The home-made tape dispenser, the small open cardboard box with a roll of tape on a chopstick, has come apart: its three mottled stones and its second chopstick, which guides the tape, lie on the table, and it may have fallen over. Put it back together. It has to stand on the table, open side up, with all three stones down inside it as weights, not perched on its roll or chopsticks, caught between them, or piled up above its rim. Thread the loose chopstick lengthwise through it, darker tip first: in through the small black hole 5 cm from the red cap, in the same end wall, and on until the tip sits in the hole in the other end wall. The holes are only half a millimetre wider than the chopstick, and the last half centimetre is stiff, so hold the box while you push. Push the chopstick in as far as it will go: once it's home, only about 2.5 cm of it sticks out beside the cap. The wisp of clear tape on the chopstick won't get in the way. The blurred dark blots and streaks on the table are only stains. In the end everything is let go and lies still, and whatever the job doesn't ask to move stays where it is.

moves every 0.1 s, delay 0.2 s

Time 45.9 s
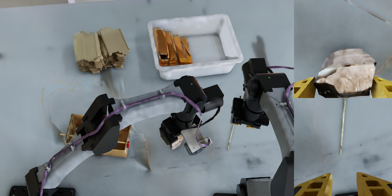C558 R571733366498599511597505476024 L525747368495600495421493439058

R488538484490509500500 L485469509505478496490
R492526489493507500500 L483469509505476496490
R496514495496506500500 L481469509504473496490
R498505498499504500500 L479468510504471496490
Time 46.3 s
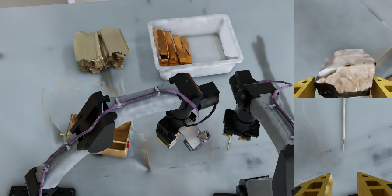C558 R567744362499600502595502470024 L521745368494600496435493425058

R499504496498503500500 L479468510505469496490
R500504494497502500500 L479468508504469496490
R500504493496501500500 L479469507504469496490
R500504493497501499500 L479470507504469496490
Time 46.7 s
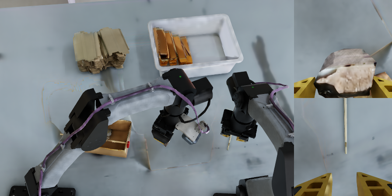C558 R567744363498600505594503467024 L515742370494600496457494410058

R500503494497500500500 L478472507503469496490
R500502495 L478472506503469496490
R501500497 L478472506503469496490
R501500497 L478472505502468496490
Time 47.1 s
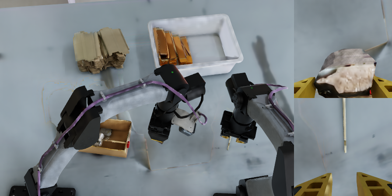C558 R567745362499600503594502466024 L509739371494600496484495401058

R501500497 L478473504502468495490
R500500497 L478474504501468495490
R500500497 L479475503501469495490
R501500497 L481475503500469494490
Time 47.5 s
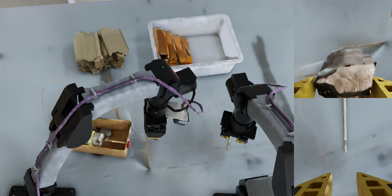C558 R566745362498600503594503466024 L502736372494600496513497401058

R501500498 L481476502500469494490
L480476501499469494490
L481476501499469494490
L481477501499469494490
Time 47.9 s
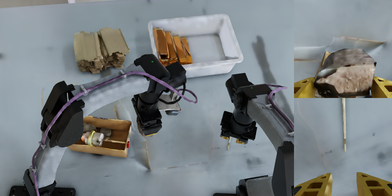C558 R567745361498600502594502466024 L496734373496600494540496409058

L481478501499469495490
L480479500499470495490
L480479500499470495490
L480479500498470495490
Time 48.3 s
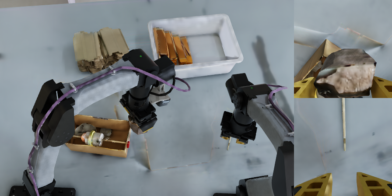C558 R567745361498600502594502466024 L490732374498600491565494424058

L481479501499469495490
L481481500498469495490
L481482499498470495490
L481482499498470495490
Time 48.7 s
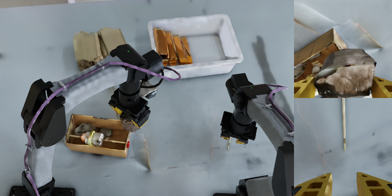C558 R567745361498600502594502467024 L484731374501599489583493445058

L482483500498470496490
L488484500499478496490
L489485500499480496490
L490486498499482496490
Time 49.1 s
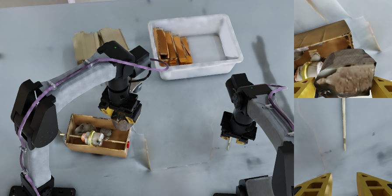C558 R567745361498600502594502467024 L478730374504599487595492470058

L488487498499482496490
L490486499500485496490
L492487499500485496490
L493490499499485497490
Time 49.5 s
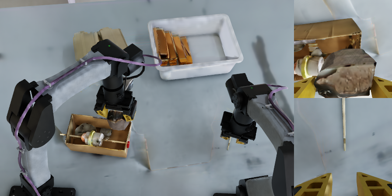C558 R567745361498600502594502467024 L475730374504599484599493484058

L492491499498483498490
L493491500499485497490
L495490500500489497490
L497489499501493496490
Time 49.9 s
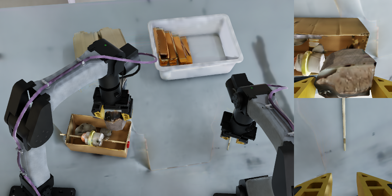C558 R567745361498600502594502467024 L473730374505598482600495497058

L498488500502495496490
L498488500502496495490
L498488500502497495490
L499489500502498496490
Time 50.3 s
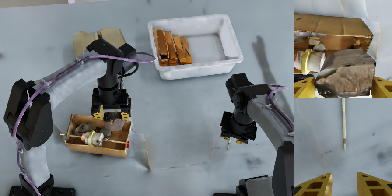C558 R567745361498600502594502467024 L472731373505598482600495502058

L500493500501499497490
L501497500
hold
hold
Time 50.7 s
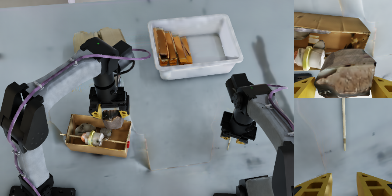C558 R567745361498600502594502467024 L472728373509598483600491504058

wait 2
R500515500 L500505501500500501490
R501530500 L501510501499500502490
R501529502 L501511501
R499530508504501500500 L501516500498500503490
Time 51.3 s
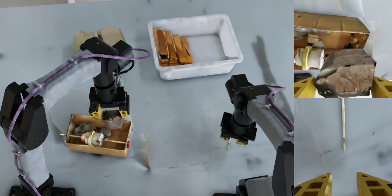C558 R567749359499600498594500467024 L472728373509598483600491504058

R499530515507501500500 L501521500498500503490
R499527513506501500500 L502525501497501504490
R499519514506501501500 L504527503498501503490
R498511516508501501500 L505528504498501503490
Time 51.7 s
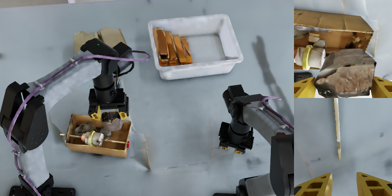C558 R567759357500600495594499467024 L471730372508598481600493504058

R498509514507501501500 L505529504
R499507510505501501500 L505529504
R499504509504501500500 L505530504
R499502509504501500500 L505530504
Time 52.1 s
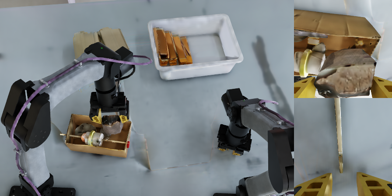C558 R567763359499600498594500467024 L471735372506598479600495504058

R499501508504501500500 L505530504
R500501507503501500500 L505524505
R500501506503501500500 L504523503
R500501505 L503522502
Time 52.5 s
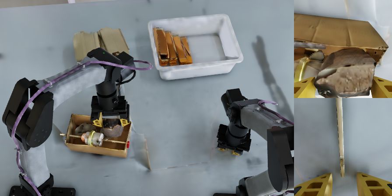C558 R567763360499600499594501467024 L471740372506598479600495505058

R500501504 L502523500
R500501503 L502521500
R500501503 L503520500
R500501503 L502520499
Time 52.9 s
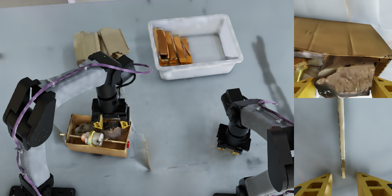C558 R567763360499600500594501467024 L471744372506598479600495505058

R500501503 L503518498
R500501502 L503515499
R501501502 L504512500
R501501502 L504511500
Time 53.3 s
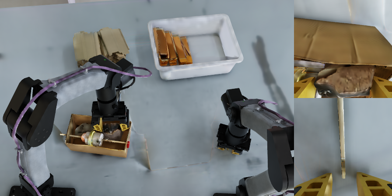C558 R567763360499600500594501466024 L471746371506598479600495505058

R501501502 L503510500
R500501502 L503510499
R500501502 L503509499
R500501502 L502508499
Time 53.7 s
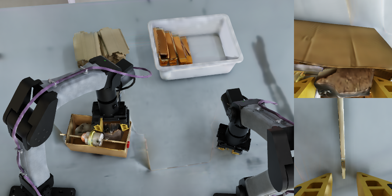C558 R567763360499600500594501466024 L471747372506598479600495505058

R500501502 L500505500
R501501502 L499502501
R501501502
R501501502
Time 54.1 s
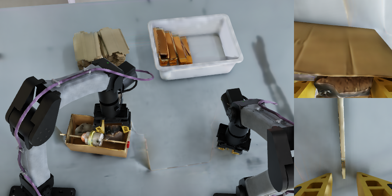C558 R567763360499600500594501466024 L472749371506598479600495504058

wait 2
R500502502 L499500500500500501514
R500503501 L499500500500500501509
R500503502501500500476 L499500500500500501507
R501503501501500500476
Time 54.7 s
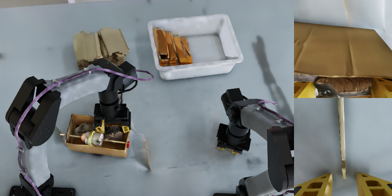C558 R567763360499600500594501466024 L471749371505598479600496504068

R501503500500500500492
R501503498
R500503498
R501503498
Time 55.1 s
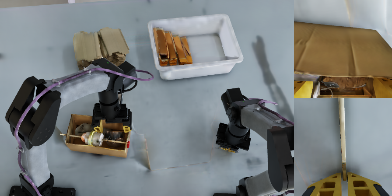C558 R567763361498600502594502466003 L471749371505598479600496504067

R501503498
R501503498
R501503498
R500503498
R501503498
R501503498
R501503498
R501503498
R501503498
R501503498
R501503498
R501503498
R501503498
R496497498499494500498 L501492501
R492490498499489500498 L501485501
R489488499499482500498 L500475500
R487486500500476500498 L497469497
R488484501500472500498 L496476495499508501500
R488482501499471500498 L497484493500516500500
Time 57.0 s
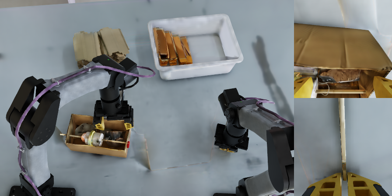C558 R564763361498600502597502477003 L473744373506598480600495504067

R489482500499470500498 L497492492500524500506
R489482499499470500498 L497495494501528500506
R489483497498470500498 L498497498502530499507
R489483497498469500498 L497499499502530499500
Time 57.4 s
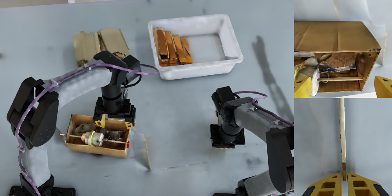C558 R561761362498600503600502503003 L474741372504598480599494488072

R488483498498469500498 L497500499502531499506
R488483497498469500498 L498499499503532500500
R488484497498469500498 L499499500503532499505
R488484497498469500498 L499499501503532499500
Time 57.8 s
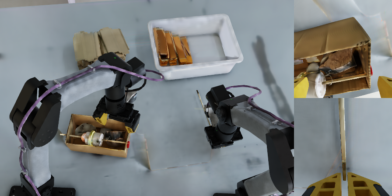C558 R558759363497600503595502531003 L475742372500598482592493462079

R488485497498469499498 L498499501503531499505
R487485497497469499498 L499499502503532499500
R488486496497469499498 L500499502503532499506
R489486496497470499498 L501499503503532499500
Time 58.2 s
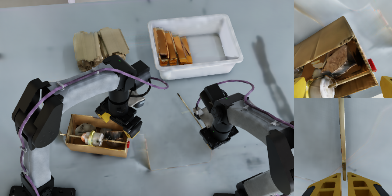C558 R554756363496600503583501556003 L477742371497599484577493437085

R489486496497470499498 L502500504504532498506
R488486496497469499498 L502500505504532498500
R488486496497469499498 L503500505504532497500
R489486496497469499498 L504501506505532497500
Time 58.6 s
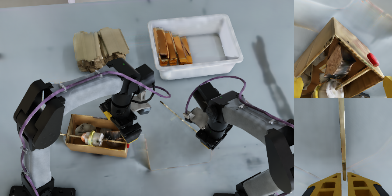C558 R551755364496600502565501576003 L478742371493599487556493418092

R489486496497470499498 L504501506505531497500
R490487496497472499498 L503501505505529497500
R492488496497477499498 L501501504504524497500
R493488496497478499498 L500501504504522498500
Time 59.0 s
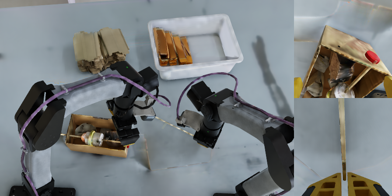C558 R547753365496600502542500591003 L480743372493599491531494405092

R493488496497478499498 L500500503504522498500
R492488495497478499498 L500499503504522497500
R495489495497484499498 L501499502504525497500
R497490495497489499498 L501498502504527496500
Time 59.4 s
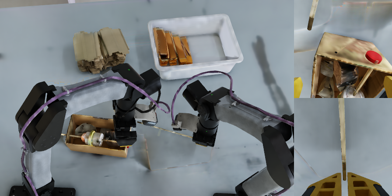C558 R545752366496600501525500597003 L481744372492599494513495401092

R499491495497493499498 L501496502504521496500
R500491495497495499498 L500495503504514496500
R500491496497496499498 L499493503504509496500
R500491496497496499498 L498493503504506497500
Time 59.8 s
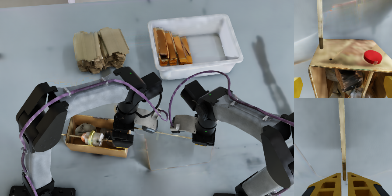C558 R544752366496600501519500598003 L482745372492600495494495400092

R500493496497497499498 L498493502504504497500
R501496494497498499498 L498493502504503497500
R501499494 L498494502503503498500
R500499496 L499496502502502498500
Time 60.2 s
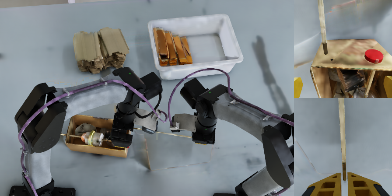C558 R544750365497600500516501599003 L482744372493600497490497401092

L500500501
hold
hold
hold
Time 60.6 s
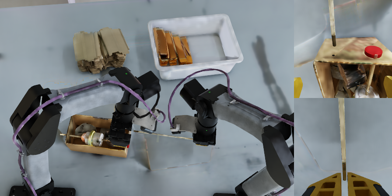C558 R545750364498600498515502599003 L482743372495600499488499401092

hold
R498499502
R498499502
R497499502
R498499501
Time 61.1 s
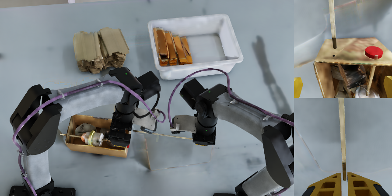C558 R544750365497600498515502599003 L482743373495600499488499401092

R498498501
R498498501
R498498501
R498499500
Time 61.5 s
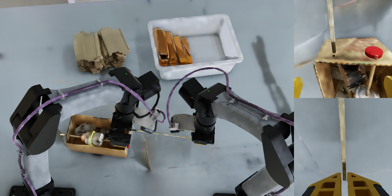C558 R543749365497600498515502599003 L482743373495600499488499401092

hold
hold
hold
hold
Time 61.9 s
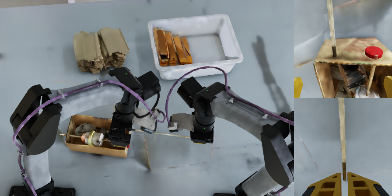C558 R542749365497600498514502599003 L482743373495600499488499401092

R500500500
R500500501
hold
R500500501
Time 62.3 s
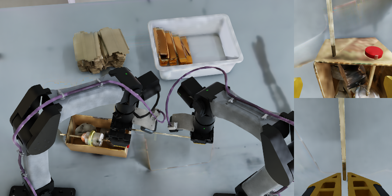C558 R543749365497600498515502599003 L482743373495600499488499401092

R499500501
R499500501
R498500501
R498501501
